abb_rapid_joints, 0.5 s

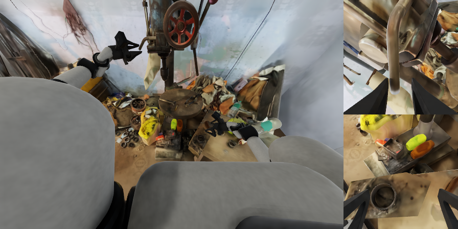R joints 21 40 9 -127 1 34 -53, 482 -205 196, 47 57 -68, 77 -64 0, 89. L joints -49 54 -28 -73 31 -39 -41, 658 240 632, 61 -79 -1, -49 -37 -79, 30. Torso joints 440. Base. Camera 64 61 756, 69 1 -72, 1 -100 0
T_ROB_R: MoveAbsJ [21.0,40.4,9.1,-127.1,1.4,34.4,-53.1], vmax, fine, tool0;
T_ROB_R: g_MoveTo 88.7;
T_ROB_L: MoveAbsJ [-48.6,53.6,-27.6,-72.7,30.7,-39.0,-41.4], vmax, fine, tool0;
T_ROB_L: g_MoveTo 29.9;
Set_torso [440.0];
Set_base [0.0,0.0,0.0];

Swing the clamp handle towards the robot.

T_ROB_R: MoveAbsJ [15.5,35.7,9.7,-131.2,2.0,47.9,-47.8], vmax, fine, tool0;
T_ROB_R: g_MoveTo 90.0;
T_ROB_L: MoveAbsJ [-49.5,52.3,-28.8,-73.6,32.1,-34.6,-40.9], vmax, fine, tool0;
T_ROB_L: g_MoveTo 29.5;
